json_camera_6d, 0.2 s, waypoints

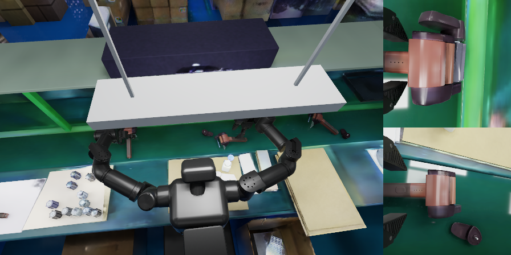R 331 48 1382, -33 56 76, -20 -83 52, 67. L -503 85 1464, 1 19 98, 100 -9 1, 63. Camera 1347, -1 -53 -85
{"right": {"position": [0.331, 0.048, 1.382], "rotation": [-0.923, -0.016, -0.386, -0.204, -0.828, 0.522], "gripper": 0.067}, "left": {"position": [-0.503, 0.085, 1.464], "rotation": [-0.094, -0.978, 0.187, 0.996, -0.093, 0.009], "gripper": 0.063}}

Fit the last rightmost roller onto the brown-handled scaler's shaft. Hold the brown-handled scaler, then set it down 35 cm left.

{"right": {"position": [0.331, 0.048, 1.382], "rotation": [-0.922, -0.015, -0.387, -0.205, -0.829, 0.521], "gripper": 0.068}, "left": {"position": [-0.502, 0.088, 1.459], "rotation": [-0.093, -0.976, 0.195, 0.996, -0.093, 0.011], "gripper": 0.068}}
